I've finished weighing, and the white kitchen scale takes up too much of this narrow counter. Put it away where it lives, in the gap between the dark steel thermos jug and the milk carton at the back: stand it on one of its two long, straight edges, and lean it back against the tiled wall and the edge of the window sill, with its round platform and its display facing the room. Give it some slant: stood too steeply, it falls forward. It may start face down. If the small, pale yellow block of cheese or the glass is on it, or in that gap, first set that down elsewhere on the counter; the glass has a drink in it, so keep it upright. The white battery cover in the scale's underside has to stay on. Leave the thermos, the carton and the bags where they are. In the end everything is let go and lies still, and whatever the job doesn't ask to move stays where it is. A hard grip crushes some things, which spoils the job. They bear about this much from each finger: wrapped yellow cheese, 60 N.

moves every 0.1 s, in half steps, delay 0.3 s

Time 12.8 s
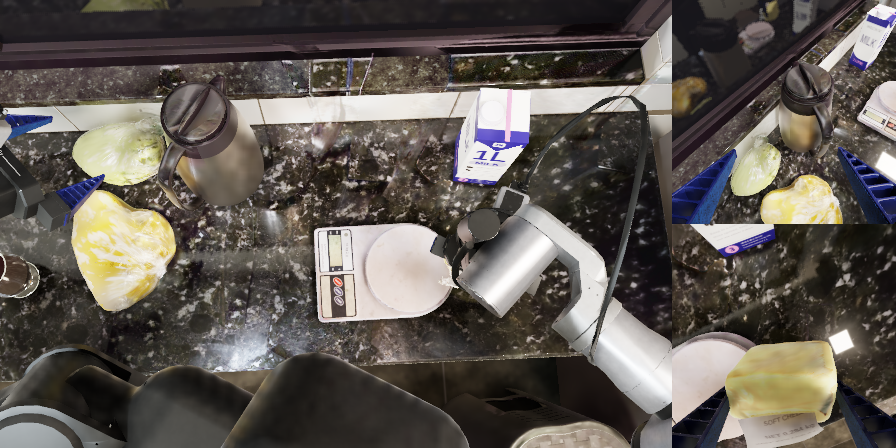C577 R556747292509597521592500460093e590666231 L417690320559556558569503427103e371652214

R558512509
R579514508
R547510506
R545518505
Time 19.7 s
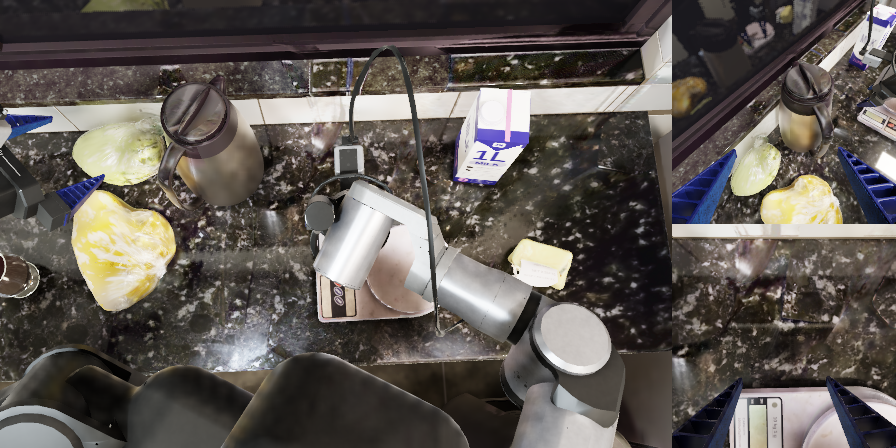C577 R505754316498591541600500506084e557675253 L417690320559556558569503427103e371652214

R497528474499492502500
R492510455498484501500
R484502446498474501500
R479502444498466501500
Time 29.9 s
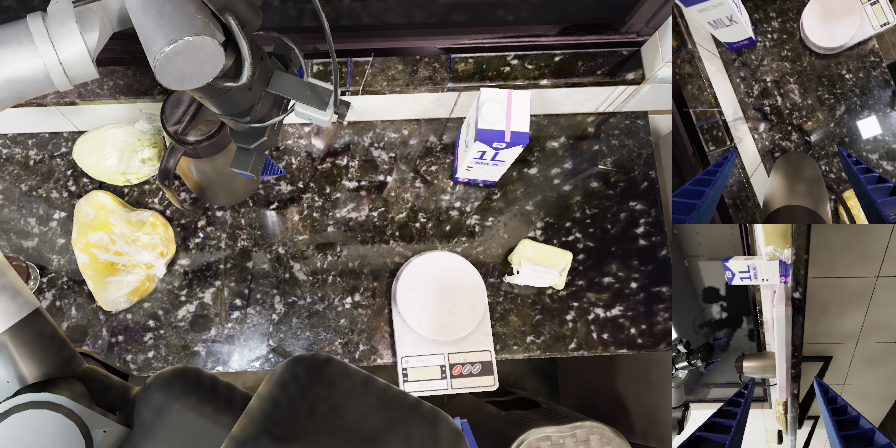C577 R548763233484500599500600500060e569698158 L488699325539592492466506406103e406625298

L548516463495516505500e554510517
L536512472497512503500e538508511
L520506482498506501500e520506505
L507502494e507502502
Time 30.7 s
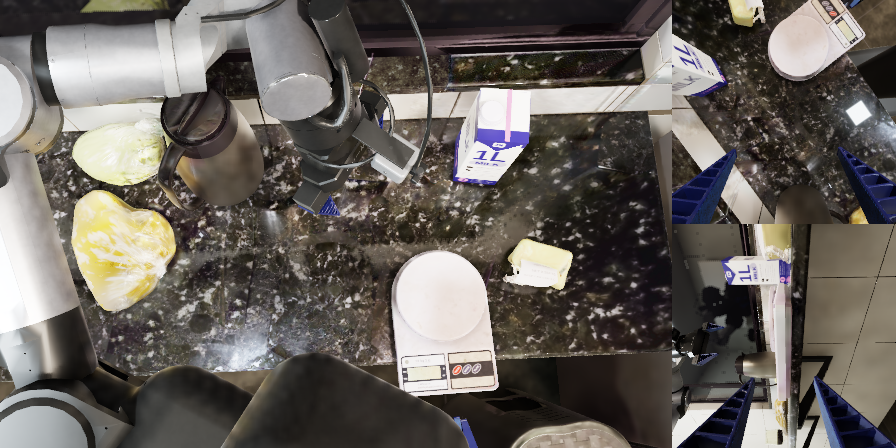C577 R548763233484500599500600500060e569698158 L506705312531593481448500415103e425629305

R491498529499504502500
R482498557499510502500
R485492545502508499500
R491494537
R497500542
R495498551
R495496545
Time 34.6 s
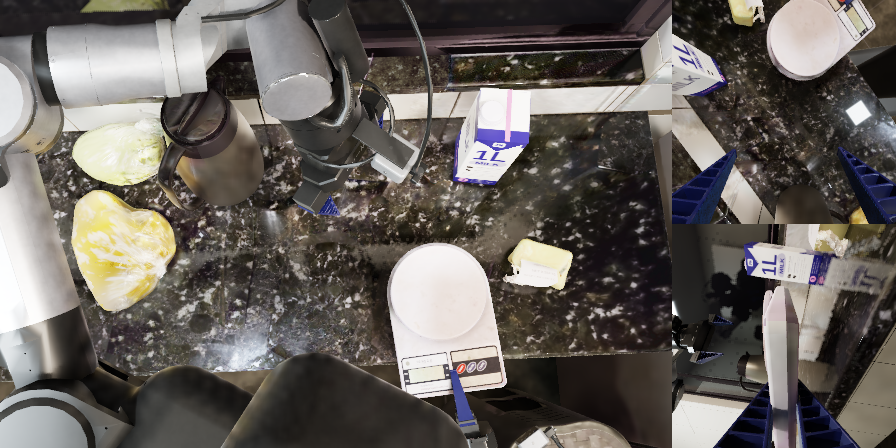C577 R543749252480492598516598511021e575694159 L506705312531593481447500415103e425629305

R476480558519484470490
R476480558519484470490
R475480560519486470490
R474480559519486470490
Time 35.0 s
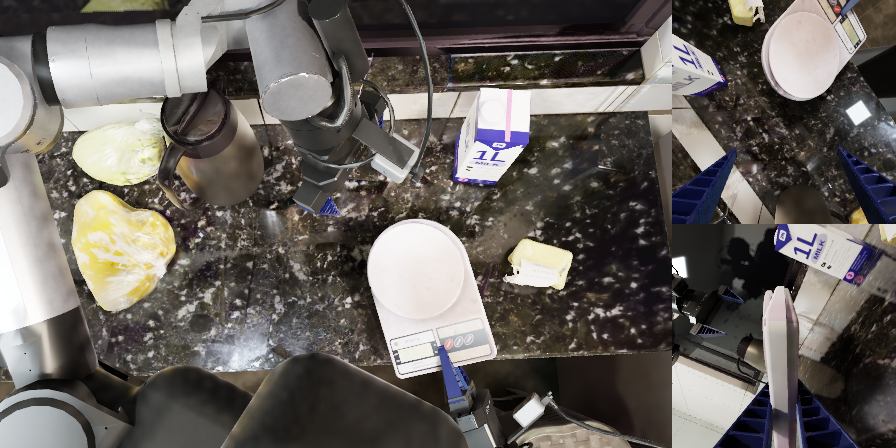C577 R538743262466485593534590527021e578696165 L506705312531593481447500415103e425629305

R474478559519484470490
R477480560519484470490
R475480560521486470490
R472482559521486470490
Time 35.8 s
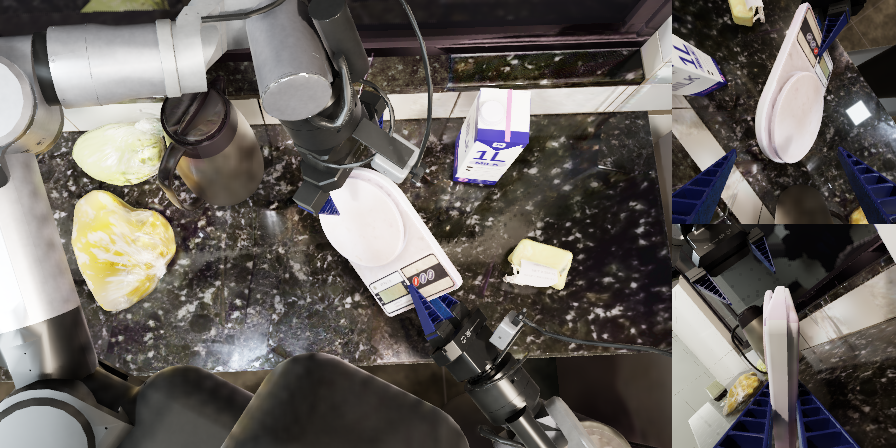C577 R527735285439481577557556559021e583698186 L506705312531593481447500415103e425629305

R474482559519486470490
R473478555517486471490
R476472550517486471490
R479460539518488473490
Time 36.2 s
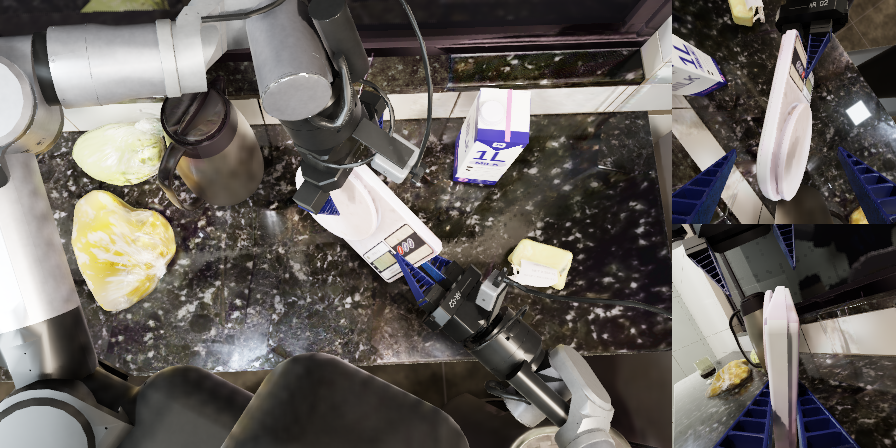C577 R521731297427486567560534572021e585696198 L506705312531593481447500415103e425629305

R481452530516488475490
R480442520515488477490
R481436515513488478490
R489460507507494488490
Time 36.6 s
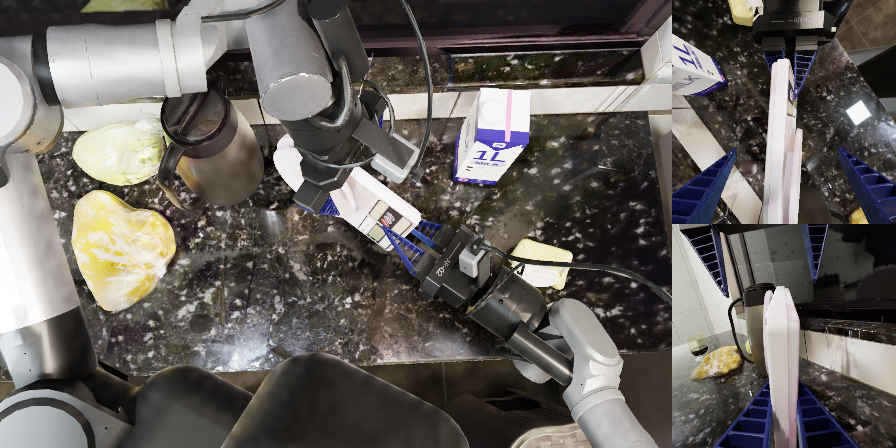C577 R516725305419494558557513581021e587691208 L506705312531593481447500415103e425629305

R497486503
R502504499
hold
hold
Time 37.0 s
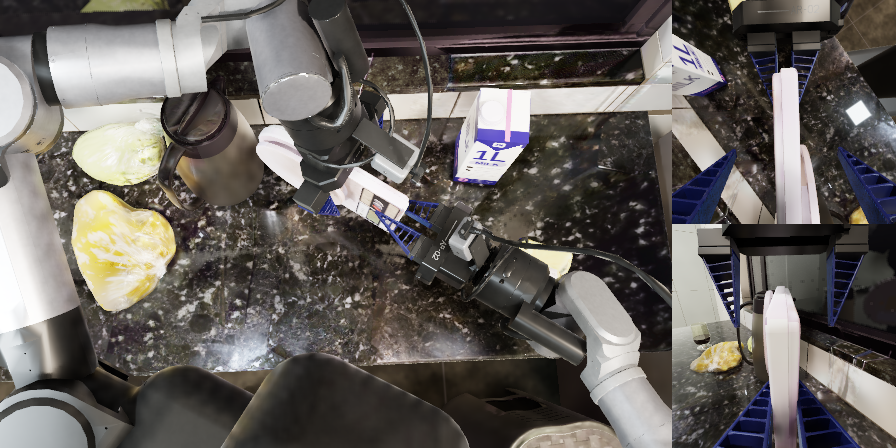C577 R513715308415499552552500585021e591683213 L506705312531593481447500415103e425629305

hold
hold
hold
hold
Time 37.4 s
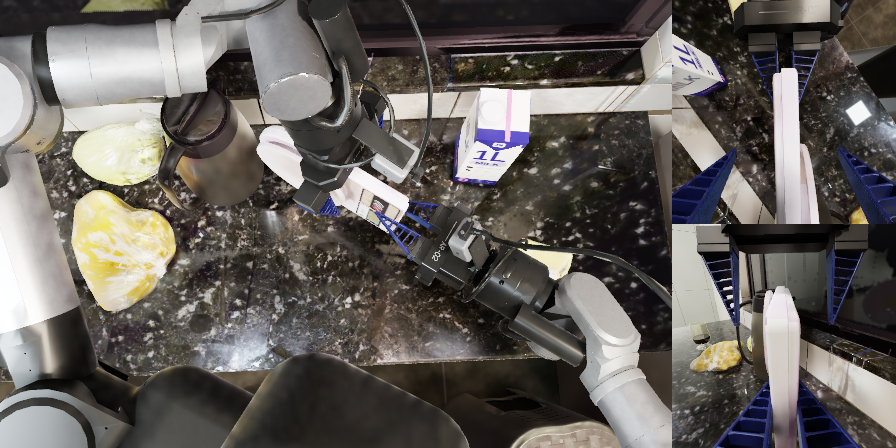C577 R513716307415500553553500585021e591683212 L506705312531593481447500415103e425629305

L500500500500500500460
L500500500500500500460
L500500500500500500460
L500500500500500500460
L500500500500500500460
L500500500500500500460
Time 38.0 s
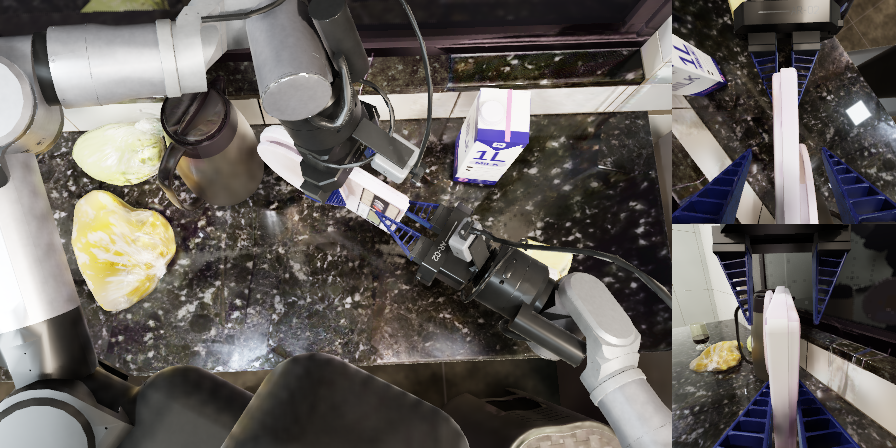C577 R514716308415500553553500585021e591683212 L506705312531593481447500415066e425629305

L500500500500500500472
L499500498500500500481
L499500498500500500481
L500500500500500500481
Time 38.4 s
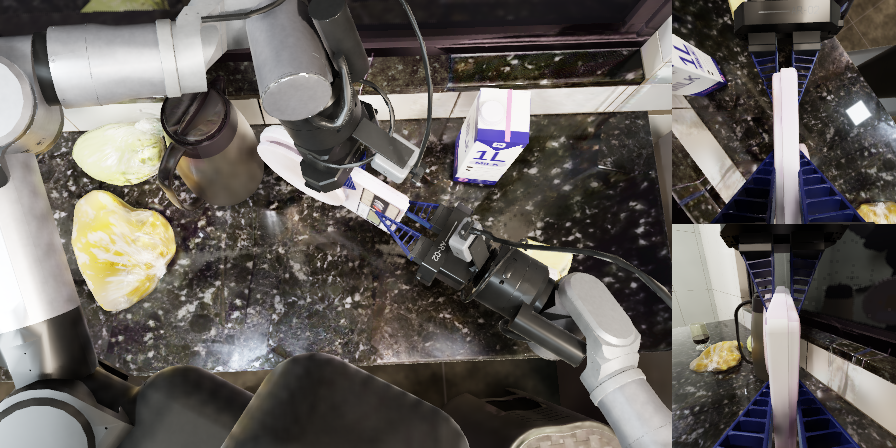C577 R514716308415499553553500585021e591683212 L506705312531593481448500415020e425629305

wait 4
R500500500500500500531
R500500500500500500531
R500500500500500500526
R501500502500500500507
hold
hold
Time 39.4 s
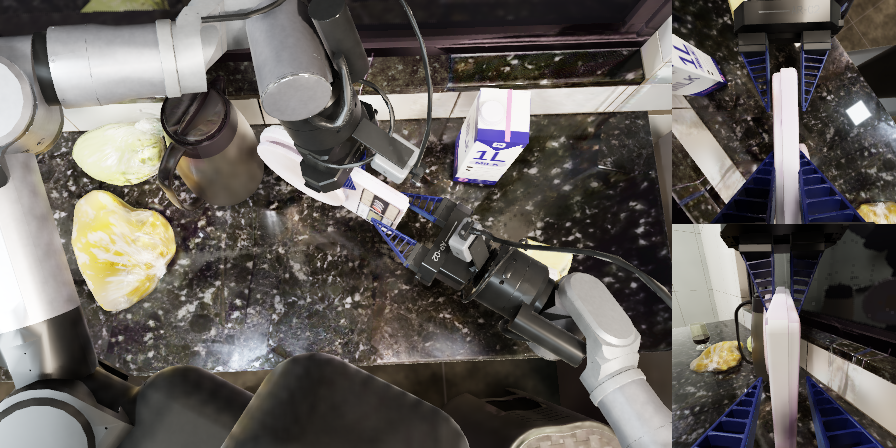C577 R514716307415499553553500585047e591683212 L506705312531593481448500415020e425629305

hold
R525500483500500500512
R551502468500500500512
R547506475500500500507
R540496479500500500517
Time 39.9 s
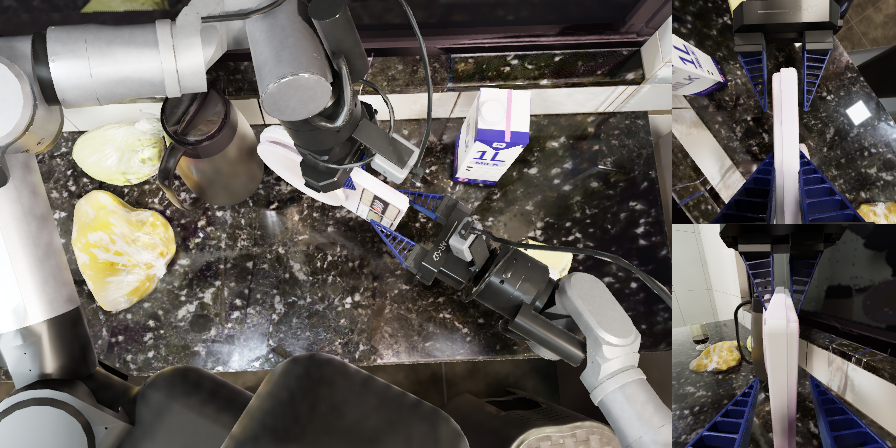C577 R514715307415499553553500585053e592683212 L506705312531593481447500415020e425629305

R541486477500500500516
R544488478500502500509
R544472478500500500526
R552456478500500500526
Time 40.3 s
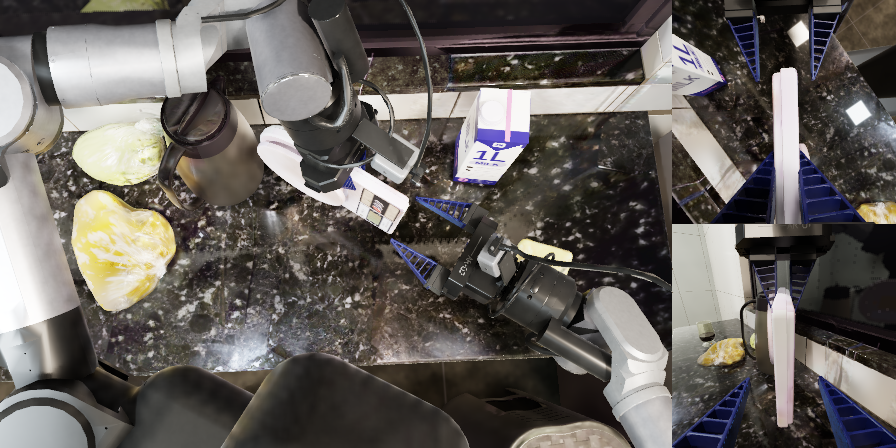C577 R523715302415499552552500585073e595680207 L506705312531593481447500415020e425629305

R534466489500500500515
R507490496
hold
hold
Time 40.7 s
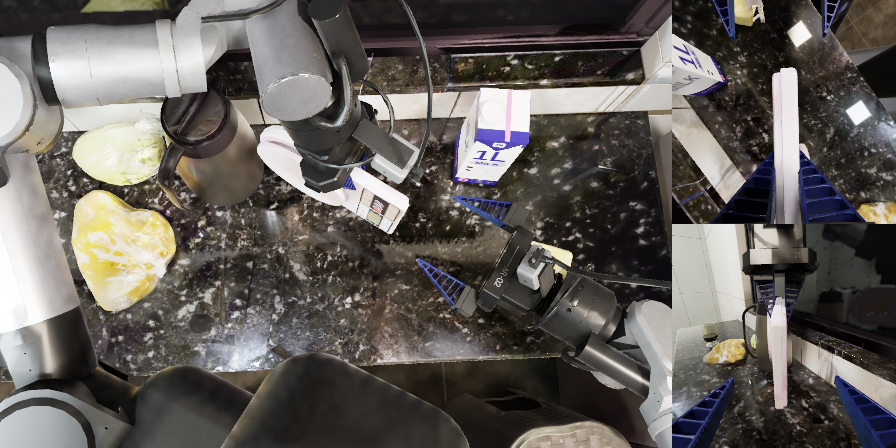C577 R533709298415499553553500585102e598675202 L506705312531593481448500415020e425629305

hold
L506504507500496500490e504504501
L517518526498486499490e514512507
L529536554495472497490e525524510
L533554578493460498490e535536514
L533566595493454498490e541546514
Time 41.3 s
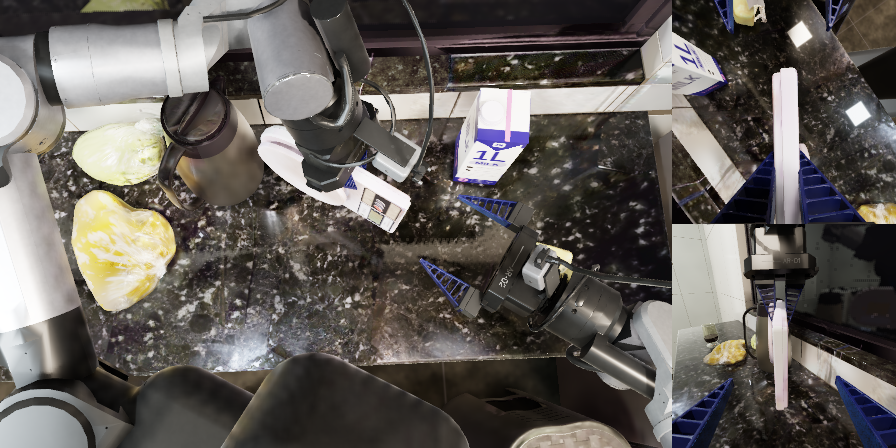C577 R533708297415499552552500585103e599674201 L507706313532593481450500414020e426630306

L525576603493452498490e542552512
L514578600496452499490e539552508
L505574588498458501490e535548505
L497558569500468500490e525538502
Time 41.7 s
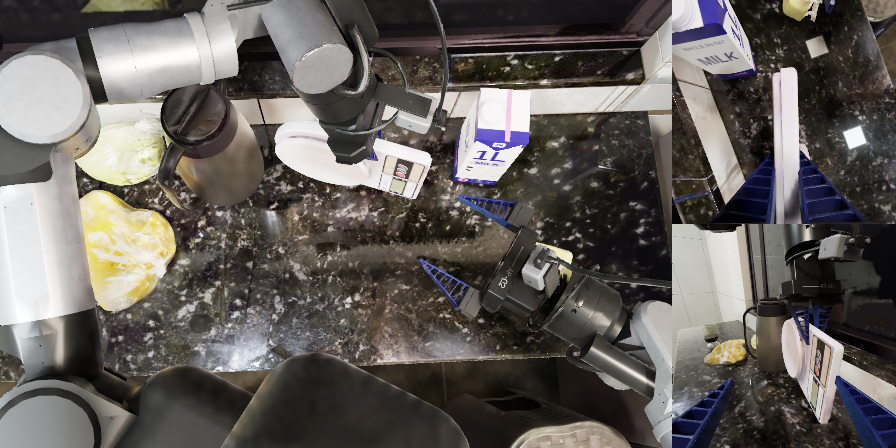C577 R533708297415499552552500585103e599674201 L515717329538591486475496403020e433637308

L495536545501478502490e515524500
L497514519501490502490e506508500
L501502504
hold
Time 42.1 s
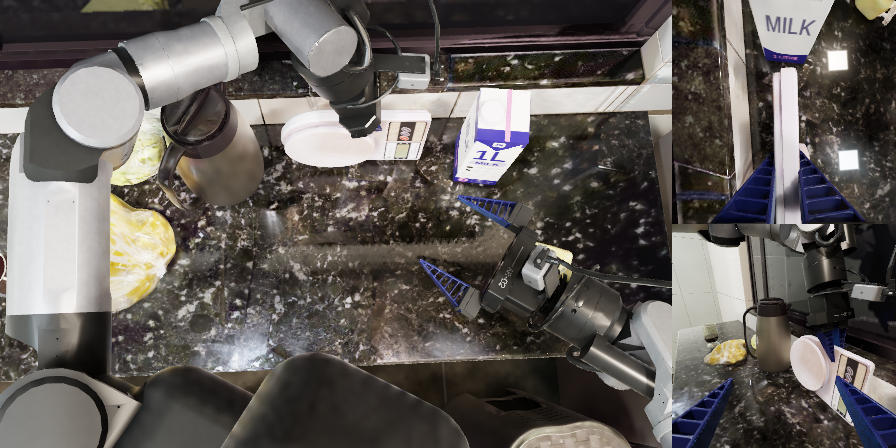C577 R533708297415499552552500585103e599674201 L516730344541591495502494400020e440645309

hold
hold
L501506504
L500514506
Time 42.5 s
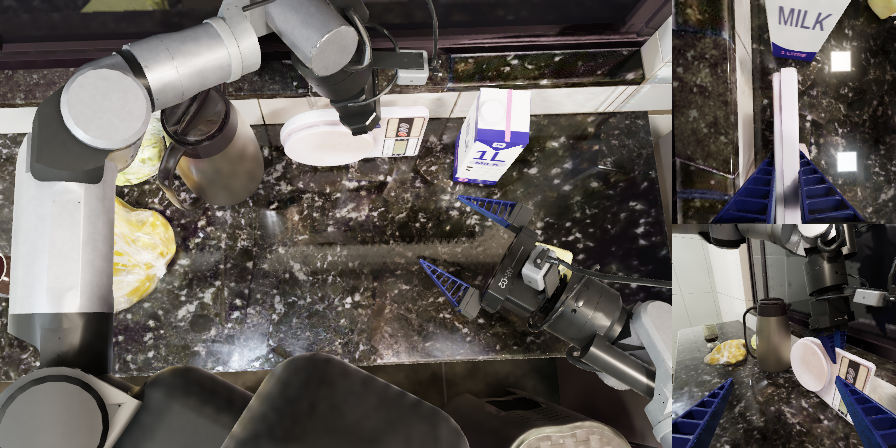C577 R533708297415499552552500585103e599674201 L516731346540591496504494400020e441647309

L499516504
L499514502
L500506500499500498514
L499504498499502498508
L500502500500502500506
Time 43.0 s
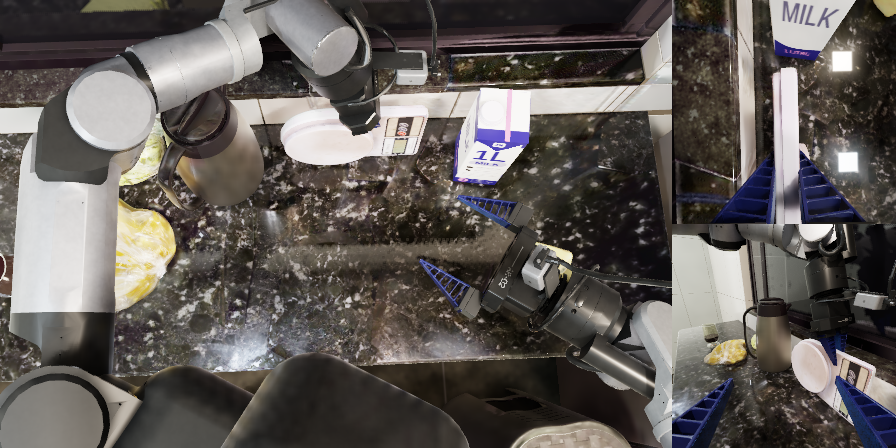C577 R533708297415499552552500585103e599674201 L516733347541591497504495400020e441648309

L498504499
L498504499
L498504499
L498500507506500500500
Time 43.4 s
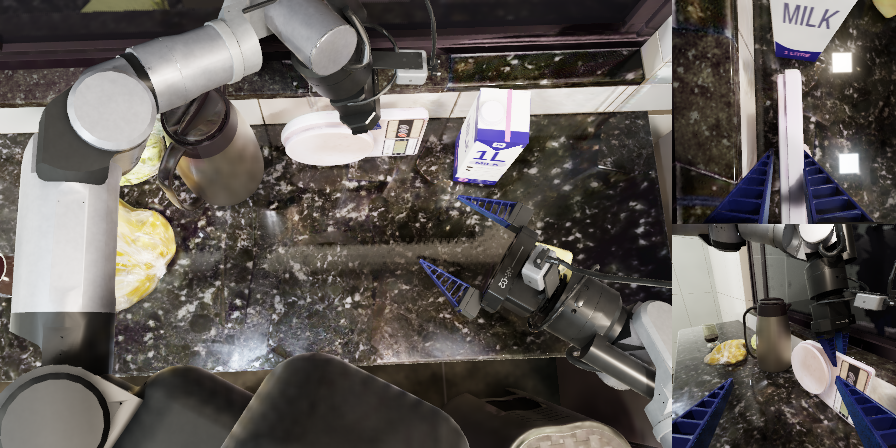C577 R533708297415499552552500585103e599674201 L516733347541591497504495400028e441648309

L497496513515500500500
L498490517517500502505
L500488516517502502505
L501490520517500502500
L499490521516500500500
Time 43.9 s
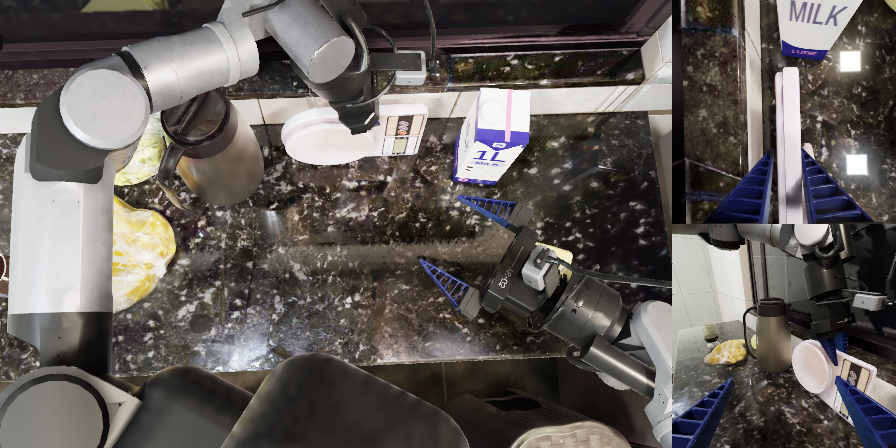C577 R533708297415499552552500585103e599674201 L515733349541591503504501400029e440647309

L501492518516502500500
L499492519517500502500
L501486512511500501500
L500480508
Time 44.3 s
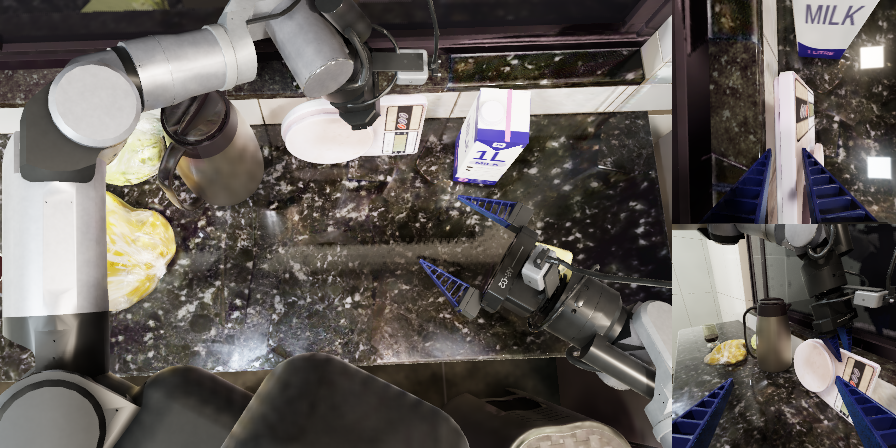C577 R533708297415499552552500585103e599674201 L515731353541590514504513401032e438643309

L499474502
L501470498
L505472495
L504474491500500500509
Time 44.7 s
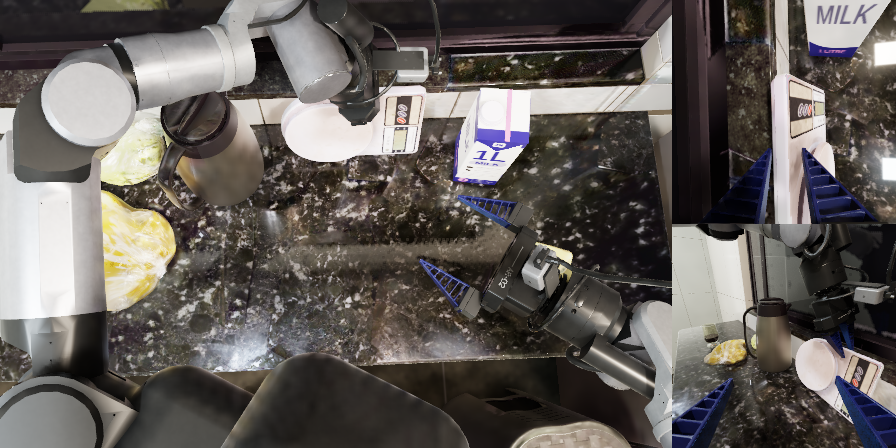C577 R533708297415499552552500585103e599674201 L515729355540590519504519402032e438640309

L503474487500500500509
L502472485500502500506
L501478487
L500478485500500500520
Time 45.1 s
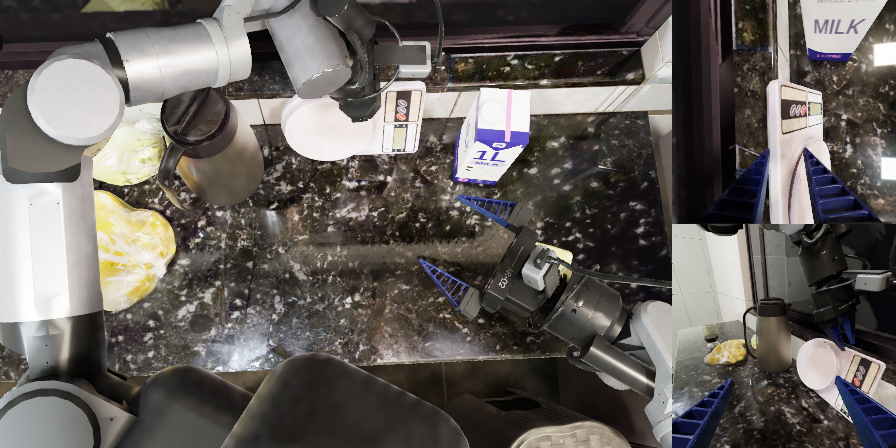C577 R533708297415499552552500585103e599674201 L515723354540590519504519402038e437637308

L501478481500500500520
L501476481500500500512
L502480483
L500480485502500499520
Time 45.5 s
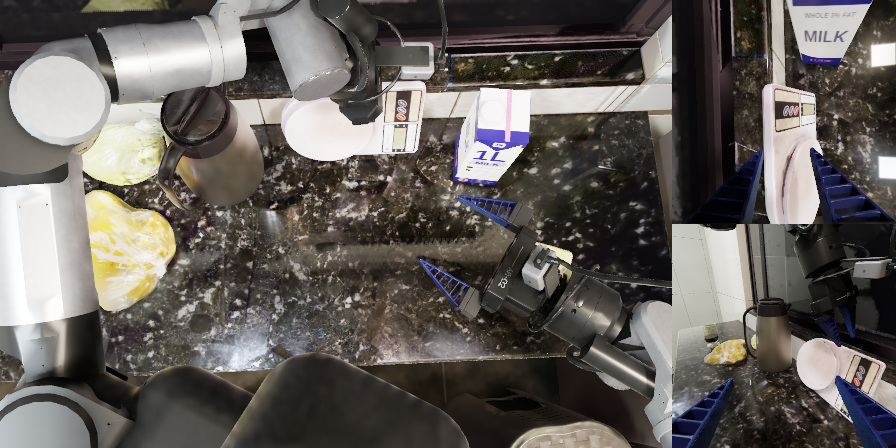C577 R533708297415499552552500585103e599674201 L515719351540590519504519402054e435634308

L500478484502500499520
L501476481500502500512
L502480483
L502488491
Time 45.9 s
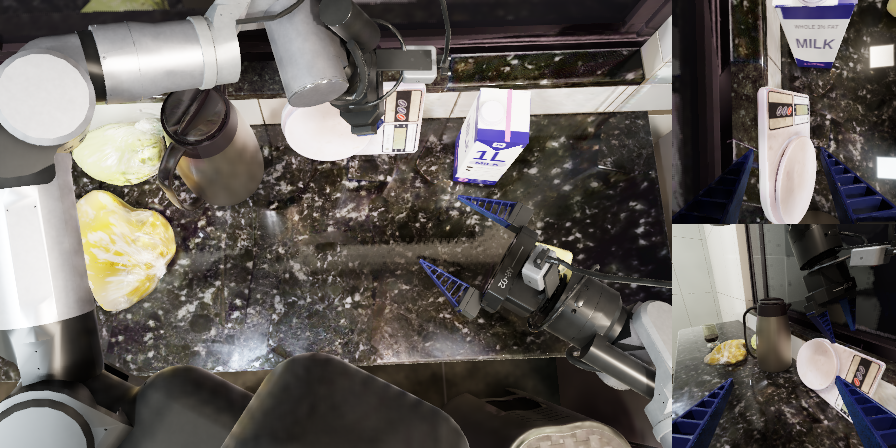C577 R533708297415499552552500585103e599674201 L516715347540590519504519402073e433631307

L501494498
hold
hold
hold
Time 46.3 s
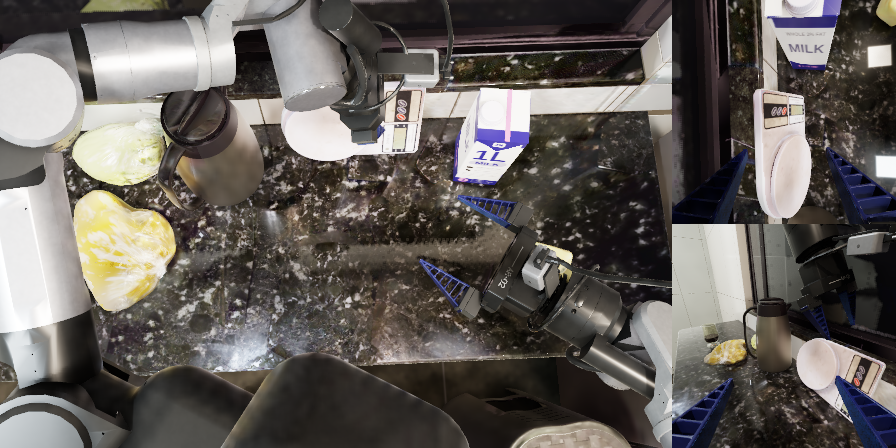C577 R533708297415499552552500585103e599674201 L516712345540590518503519402080e432629306

hold
hold
hold
hold
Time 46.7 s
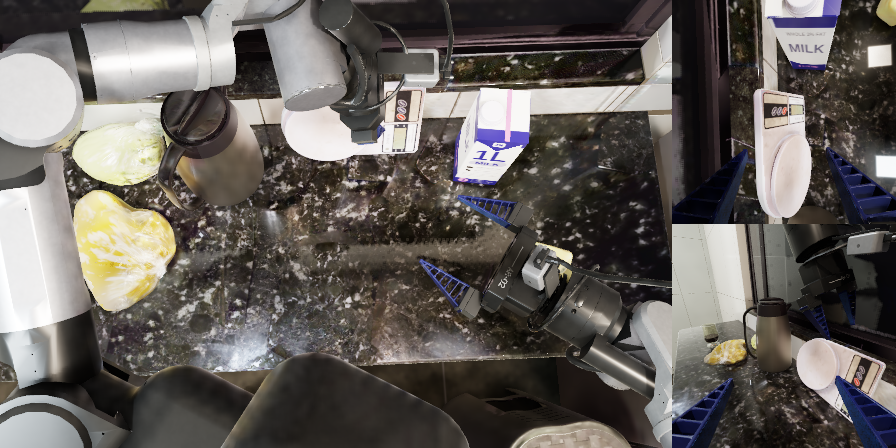C577 R533708297415499552552500585103e599674201 L516712345540590518503519402080e432629306

hold
hold
hold
hold
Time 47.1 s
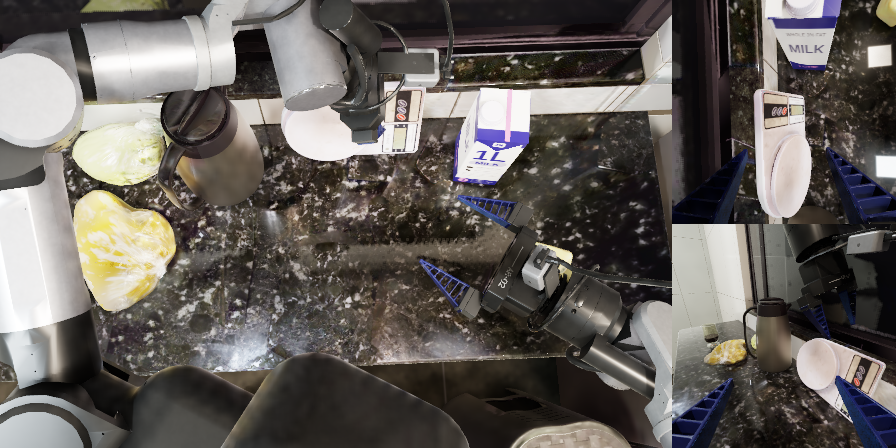C577 R533708297415499552552500585103e599674201 L516712345540590518503519402080e432629306

hold
hold
hold
hold
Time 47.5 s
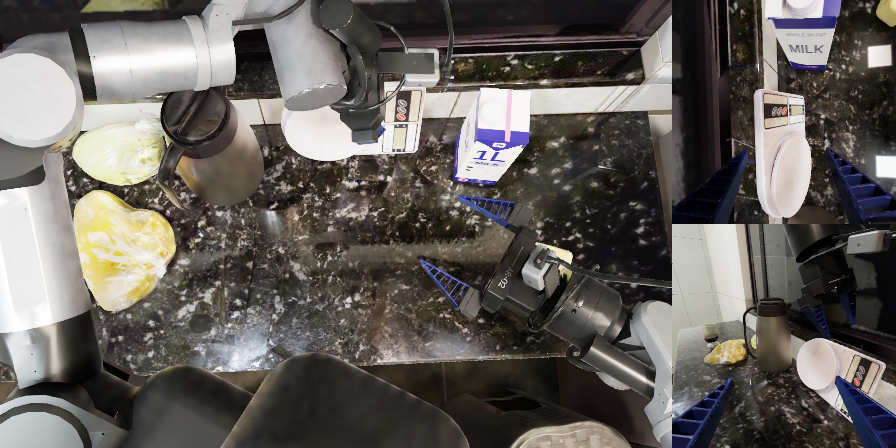C577 R533708297415499552552500585103e599674201 L516712345540590518503519402080e432629306

done
